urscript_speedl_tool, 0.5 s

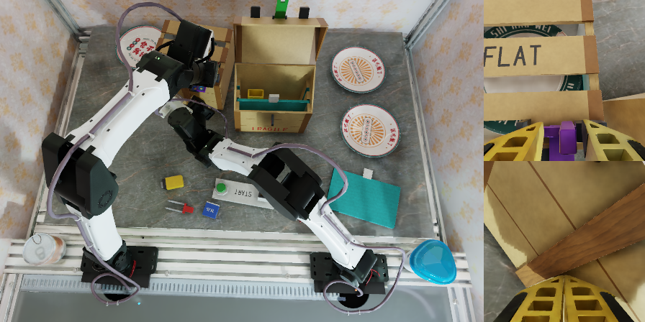R -150 778 453, -15 34 93, 65 -67 36, 0. L -109 666 479, 12 79 61, 98 0 -19, 32. Camera 844, -1 95 32, 100 1 0

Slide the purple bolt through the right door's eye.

speedl(in_tool([0.000, 0.000, 0.000, 0.00, 0.00, 0.00]), a=5) # right
rq_move(255) # right
speedl(in_tool([0.000, 0.000, 0.001, 0.01, 0.00, 0.01]), a=5) # left
rq_move(255) # left
